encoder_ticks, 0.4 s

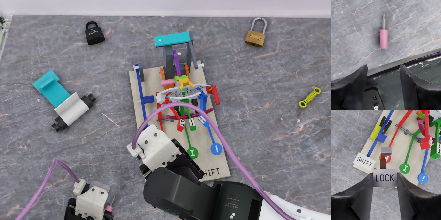R joints 72 80 64 -30 35 14, 193 6 203, 71 38 -59, 60 -77 23, 33. L joints -85 44 26 -55 -34 -62, 80 175 73, 57 -20 -80, -32 -95 0, 48. Camera 5 6 868, 42 1 -91, 0 -100 -1
2864,2959,2772,1711,2442,2202,33,1077,2550,2345,1423,1660,1347,48

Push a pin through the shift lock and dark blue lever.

2887,3034,2842,1741,2608,2392,0,1077,2550,2345,1423,1660,1348,47
